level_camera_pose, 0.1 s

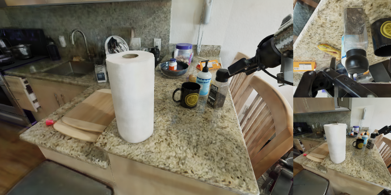R 325 214 487, -19 75 64, -96 0 -29, 87. Camera 392, -1 53 85, 100 3 0
R581554372481575564404500471087

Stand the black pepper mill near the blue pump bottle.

R583550369479575563405500469088
